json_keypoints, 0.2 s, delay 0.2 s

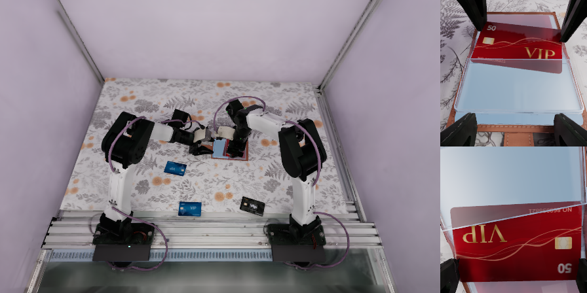R 352 -93 28, 3 13 -99, 97 -25 0, 85. L 365 8 15, -4 -88 -47, -100 4 0, 58. Camera -110 4 850, 49 -4 -87, 0 -100 4
{"right": {"points": [348.7, -108.2, 146.5, 301.8, -79.8, 27.6, 403.1, -106.4, 27.4]}, "left": {"points": [369.6, 113.7, 70.8, 325.8, 9.5, 14.7, 403.8, 6.1, 14.5]}}

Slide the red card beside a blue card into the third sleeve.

{"right": {"points": [352.3, -110.3, 146.5, 303.4, -78.5, 30.3, 401.6, -98.7, 26.7]}, "left": {"points": [368.6, 113.7, 69.8, 324.7, 10.2, 12.7, 402.5, 6.9, 11.9]}}
